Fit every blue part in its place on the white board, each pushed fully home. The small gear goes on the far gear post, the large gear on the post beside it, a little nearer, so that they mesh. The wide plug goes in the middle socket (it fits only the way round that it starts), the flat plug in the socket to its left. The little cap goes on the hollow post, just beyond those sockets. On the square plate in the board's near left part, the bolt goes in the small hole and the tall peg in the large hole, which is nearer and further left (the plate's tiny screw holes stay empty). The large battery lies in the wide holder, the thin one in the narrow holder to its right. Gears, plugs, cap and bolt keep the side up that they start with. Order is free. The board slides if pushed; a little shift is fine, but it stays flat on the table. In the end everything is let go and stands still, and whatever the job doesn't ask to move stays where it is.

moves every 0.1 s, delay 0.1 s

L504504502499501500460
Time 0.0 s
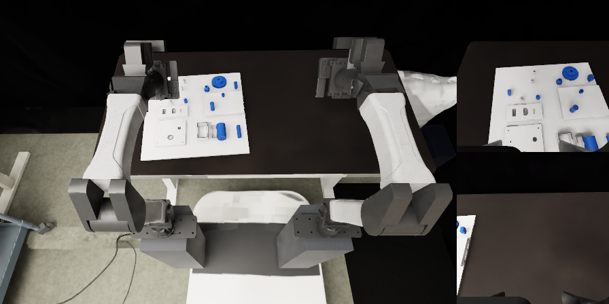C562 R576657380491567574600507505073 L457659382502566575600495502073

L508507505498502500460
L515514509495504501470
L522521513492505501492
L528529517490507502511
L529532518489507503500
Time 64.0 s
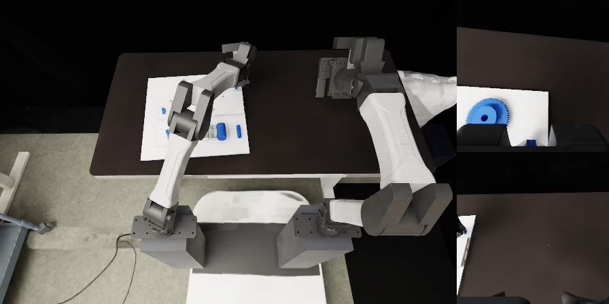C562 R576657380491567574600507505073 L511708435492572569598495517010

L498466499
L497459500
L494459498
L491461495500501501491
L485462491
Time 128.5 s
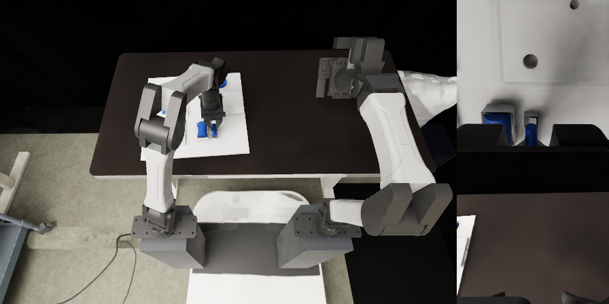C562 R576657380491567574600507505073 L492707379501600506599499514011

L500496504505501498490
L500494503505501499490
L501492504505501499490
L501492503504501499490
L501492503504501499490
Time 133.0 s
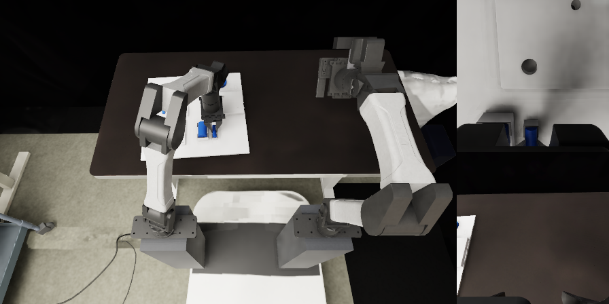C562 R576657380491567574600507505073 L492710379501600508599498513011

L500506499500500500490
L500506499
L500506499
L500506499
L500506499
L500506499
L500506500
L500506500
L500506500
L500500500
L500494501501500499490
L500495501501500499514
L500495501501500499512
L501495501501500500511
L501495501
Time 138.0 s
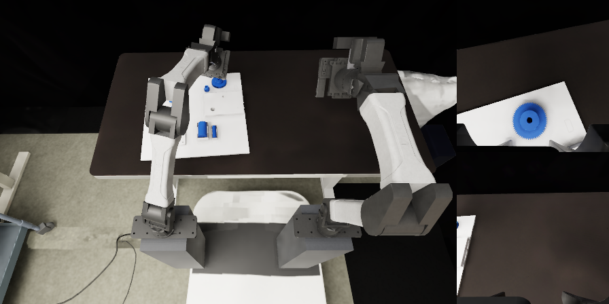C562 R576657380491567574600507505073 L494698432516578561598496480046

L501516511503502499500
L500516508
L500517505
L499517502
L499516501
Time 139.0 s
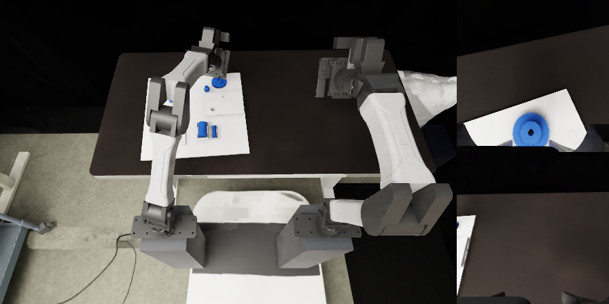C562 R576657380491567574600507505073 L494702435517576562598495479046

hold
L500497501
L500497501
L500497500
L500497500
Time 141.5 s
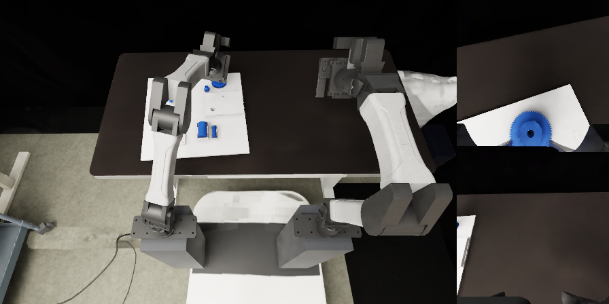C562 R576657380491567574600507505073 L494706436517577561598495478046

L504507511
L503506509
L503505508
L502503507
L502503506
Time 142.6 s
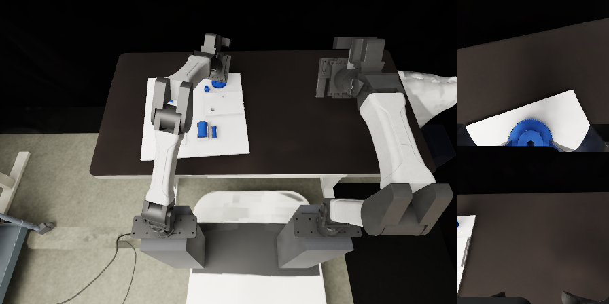C562 R576657380491567574600507505073 L495709439518576562597495478046

hold
hold
hold
hold
L500500499500500500460
L500500499500500500460
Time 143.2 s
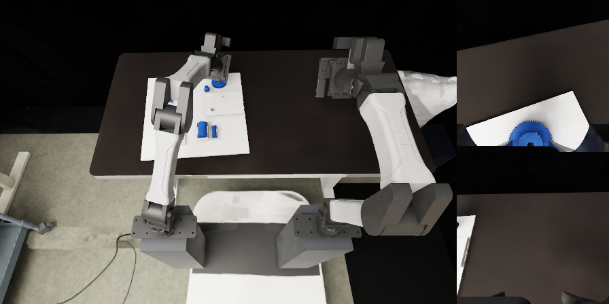C562 R576657380491567574600507505073 L495708439518576562597495478034

L500500499500500500467
L500501499500500500472
L500501499500500500472
L500501499500500500472
hold
L499501498
L499501498
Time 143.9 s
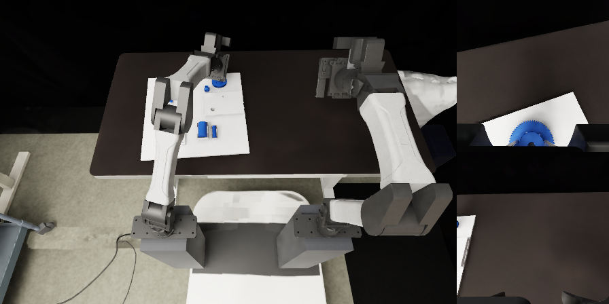C562 R576657380491567574600507505073 L495708439518576563598495478030

L499501498
L500501498
L500501498
L500501498
L499501498
L499501498
L499501498
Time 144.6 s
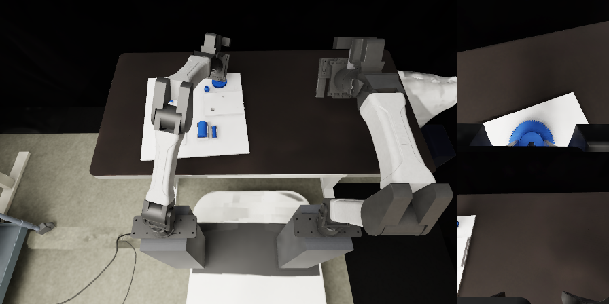C562 R576657380491567574600507505073 L495708439518575563598495478030

L499501498
L500500498
L500501498
L500501498
L499501498
L499500498
L499500498
L500501498
L500501498
L499500498
L499501498
L499501498
L500500498
L500501498
L499500498
L499497498
L499492498
L500484498
L500476499
L500467501
L500459505
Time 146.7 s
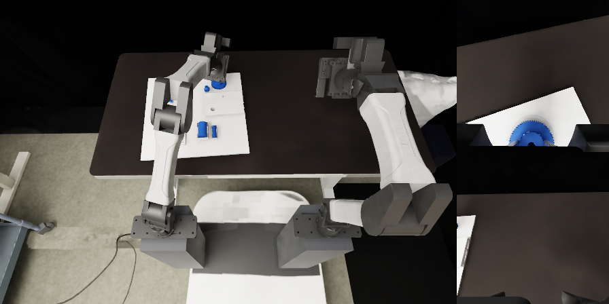C562 R576657380491567574600507505073 L494708436516580558598496479029

L498454509506499499490
L497452513509499498490
L491453512510498498490
L485453512511496497490
L476454511513495497490
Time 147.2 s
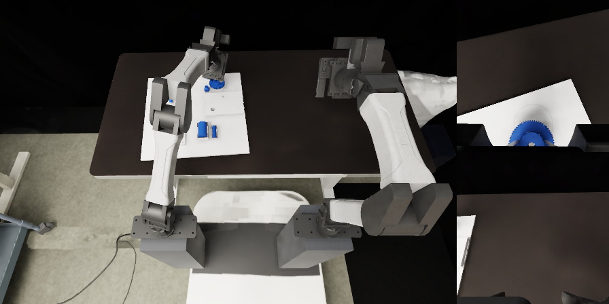C562 R576657380491567574600507505073 L491702434515581556598496480029

L470459509513493497490
L464467508514492497490
L461471510515492497490
L472473514515494498490
L472471517517493498490
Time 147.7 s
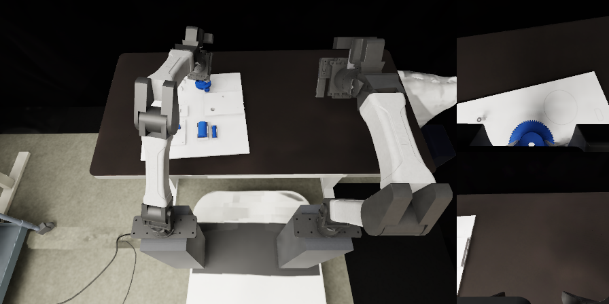C562 R576657380491567574600507505073 L475699428509581558599496491029

L470468518519493498490
L475469517518494498490
L473468517518494498490
L471468520518493499490
L478470519517495499490
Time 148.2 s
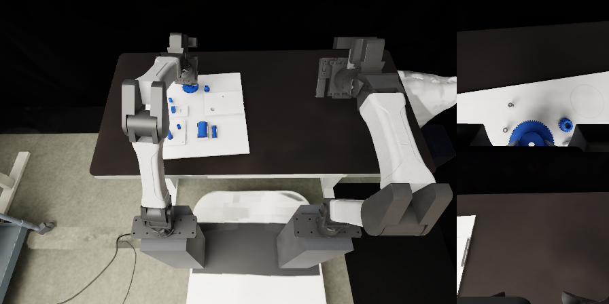C562 R576657380491567574600507505073 L464699426504578563600496498029

L482476520516496499490
L486481521515497499490
L488483520514497499490
L493484520514498499490
L494483521514499500490
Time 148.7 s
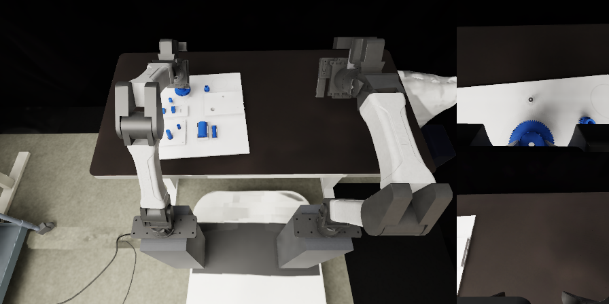C562 R576657380491567574600507505073 L459703425502577564600496502029

L496482522514499500490
L497480523514499500490
L497480522513499500490
L497483521512500500490
L497486519511500500490
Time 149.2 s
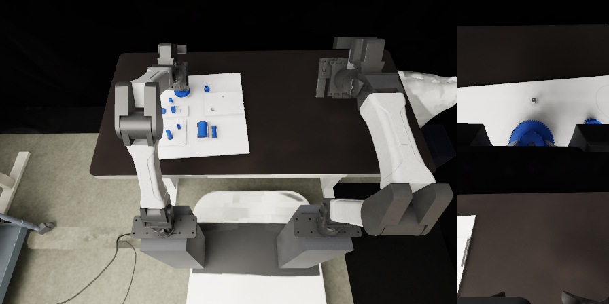C562 R576657380491567574600507505073 L458704426502575567600495502029

L497488519510500500490
L498488518510499500490
L498488517509499500490
L498488516509499500490
L498488515508500500490
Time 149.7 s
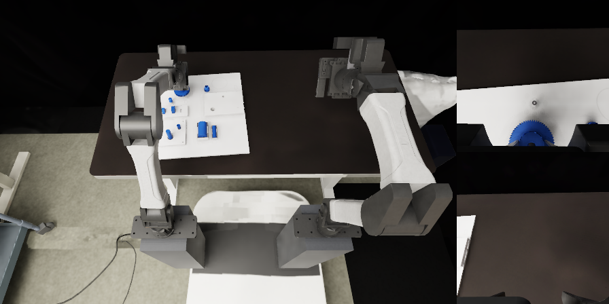C562 R576657380491567574600507505073 L458704427502573569600495502029

L498488515508500500490
L498488515507500500490
L498488514507500500490
L499489513506500500490
L500491510505500500490
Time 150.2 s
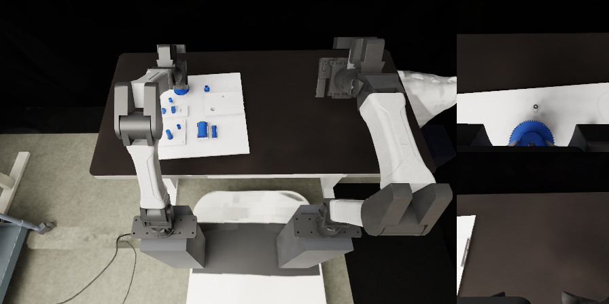C562 R576657380491567574600507505073 L457703429502570572600495502029

L501493508503500500490
L501495505
L501497503
L501498502
hold
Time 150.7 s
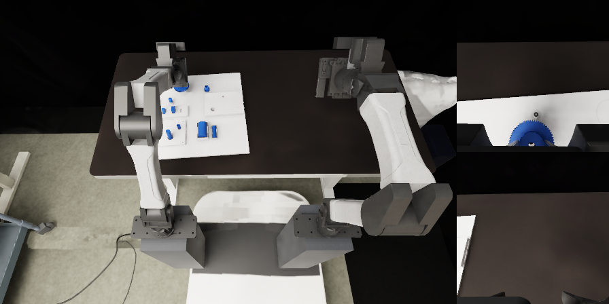C562 R576657380491567574600507505073 L457701430502568573600495502029

hold
hold
L500502499
L500503499
L500503499
L500503498
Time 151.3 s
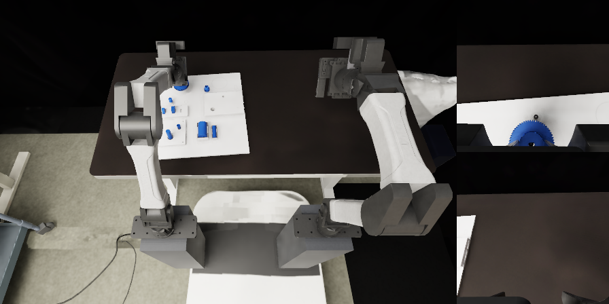C562 R576657380491567574600507505073 L457700431502567574600495502029

L500504498
L500504498
L500504498
L500503498
L500503498
L500502499
hold
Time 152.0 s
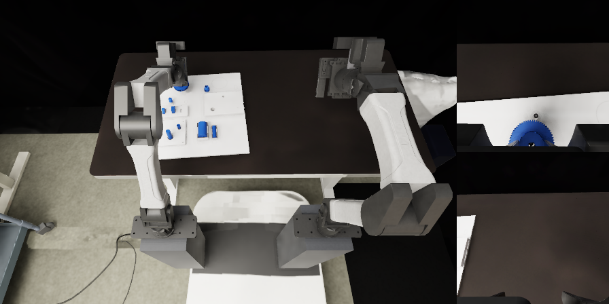C562 R576657380491567574600507505073 L457701431502568573600495502029

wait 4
L500502499
L501506498
L501508498499500500490
L500510498
L499513497498500500490
L500513498
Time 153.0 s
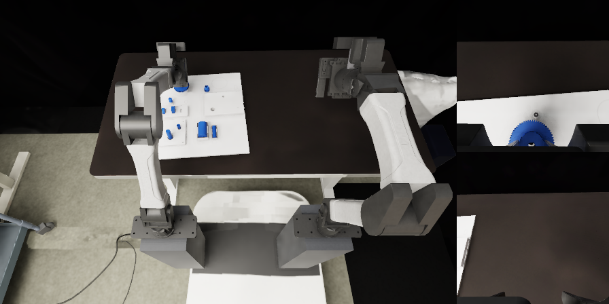C562 R576657380491567574600507505073 L457703430502569572600495502029

L500511498
L500510498498500500490
L500509499
L500510499
L500509499
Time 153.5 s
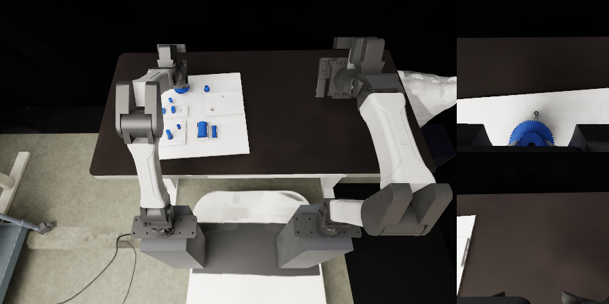C562 R576657380491567574600507505073 L457705431501570572600495503029

L500508498
L500506498
L500504497
L500504497
L500504497
L500504497
L500504497
L500504497
L500504497
L500504497
L499504498
L500504498
L500504498
L500503498
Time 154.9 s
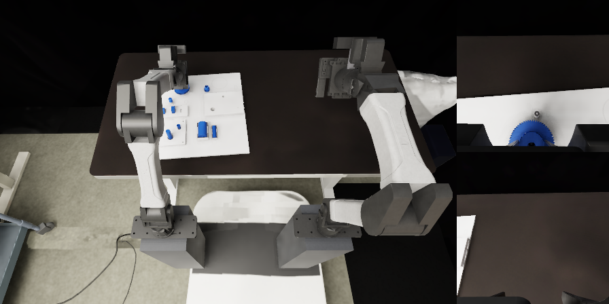C562 R576657380491567574600507505073 L457706431501570571600495503029

L500502498
L500502498
L500502497
L500502498
L500502498
L500502498
L500502498
L500502498
L500502498
L500502498
L500505499497500500490
L500508500496500500490
L500508500496500500490
L501506500495500500490
L500502500495500500490
L500502500494500500490
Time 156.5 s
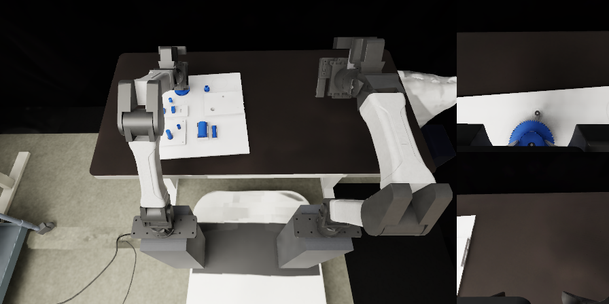C562 R576657380491567574600507505073 L457708431501572569600496503029

L500503500493500500490
L500505500495500500490
L500506500497500500490
L500507499
L500509499497500500490
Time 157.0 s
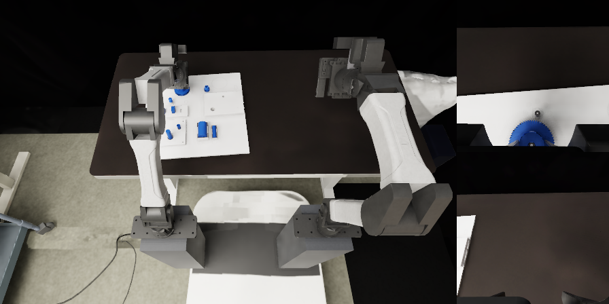C562 R576657380491567574600507505073 L457708431501575567600496503029

L500509499
L500508499
L500508499
L500508499
L500508499
L500508499
L500508499
L500508499
L500500500500500500490
L500492501502500500490
L500492500501500500519
L500493500501500500519
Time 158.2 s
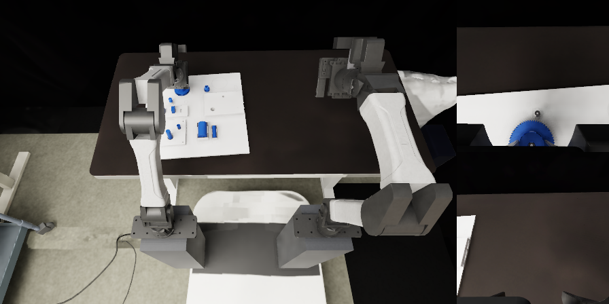C562 R576657380491567574600507505073 L457708431501575566600496503030

L500493500501500500518
L500490505503500500500
L500489506504500500500
L500489506504500500500
L500489506504500500500
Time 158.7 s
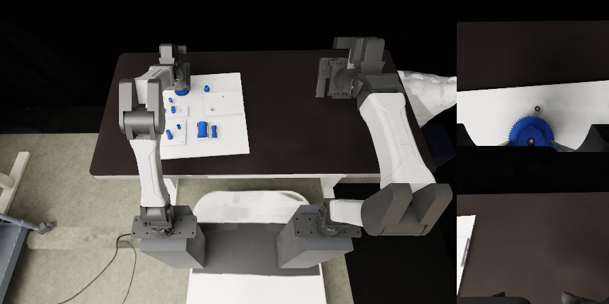C562 R576657380491567574600507505073 L457709430501576564600496503047

L500489506504500500500
L500485504503500500500
L501480502
L505471501502501500500
L508461501501502500500
L517455501500504500500
L527448503502506500500
L540452504502508500500
L546460502500509500500
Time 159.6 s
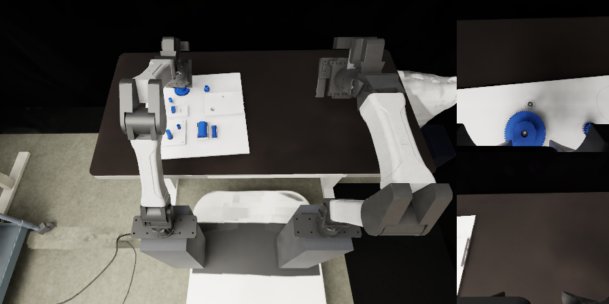C562 R576657380491567574600507505073 L463703427504581559600496499047

L536468502501507500500
L530480501500506500483
L523493500499505500483
L521497501498505500494
L517500505499504500508
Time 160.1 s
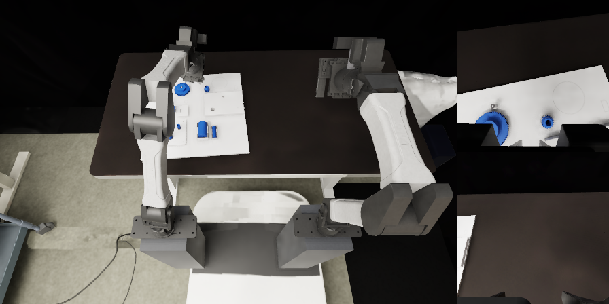C562 R576657380491567574600507505073 L475697425509583555599496490032

L517502507501503500500
L516502506501503499500
L514501508502502499500
L511499509503502499500
L509498510504502499500
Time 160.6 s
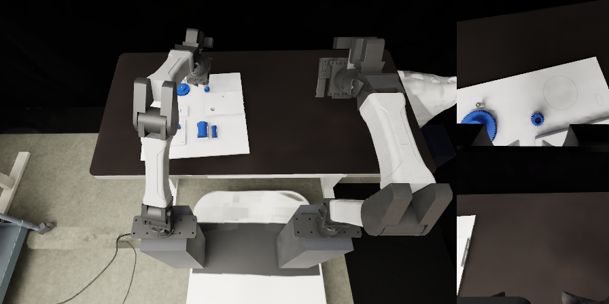C562 R576657380491567574600507505073 L479701424510585551599496487028

L510498511504502499500
L510499511504502499500
L510499511504501499500
L508497512505501499500
L507494512505501498500
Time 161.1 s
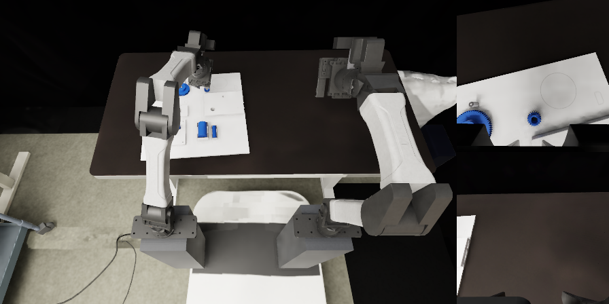C562 R576657380491567574600507505073 L480703423510586550599497486028

L506493512506501498500
L506493513506501498500
L506493513506501498500
L505494511505501499500
L505495508503501499500
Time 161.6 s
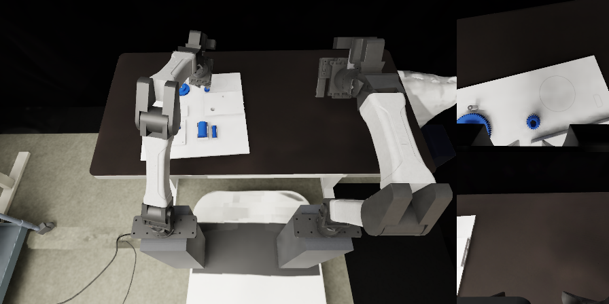C562 R576657380491567574600507505073 L481702425511585552599496486028

L504496505
L503497504
L501498502
hold
hold
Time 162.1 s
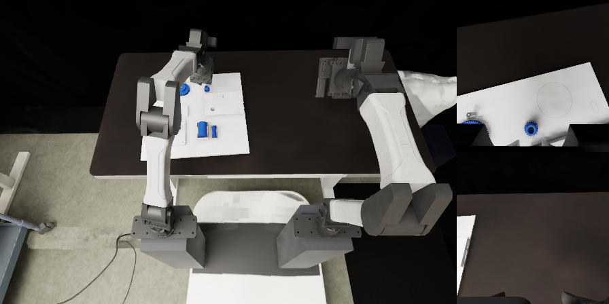C562 R576657380491567574600507505073 L482701427512583554599496485028

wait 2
L500503500
L500507502
L500511503
L501512504
L500510505
L501507505
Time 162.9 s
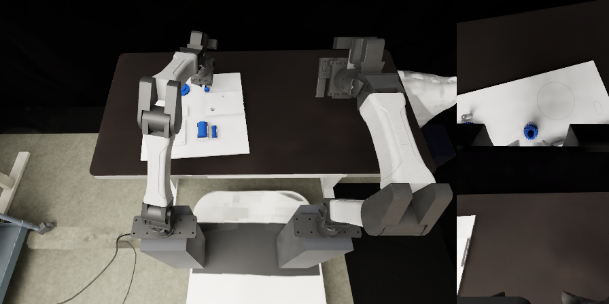C562 R576657380491567574600507505073 L482705427511584552599496485028

L501505506
L501505507
L501503506
L501503505
L500503504502499500500
